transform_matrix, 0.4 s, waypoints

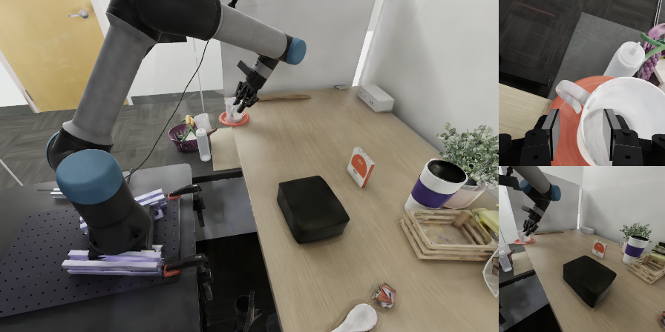R 408 468 78, -58 -6 -81, -26 96 11, 33. Camera 253 -451 577, 16 73 -67, 98 -22 0
matrix: -0.772 -0.260 -0.580 0.408 -0.277 0.959 -0.061 0.468 0.572 0.114 -0.812 0.078; gripper: 0.033

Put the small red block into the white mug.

matrix: -0.774 -0.259 -0.578 0.421 -0.277 0.959 -0.059 0.469 0.569 0.114 -0.814 0.107
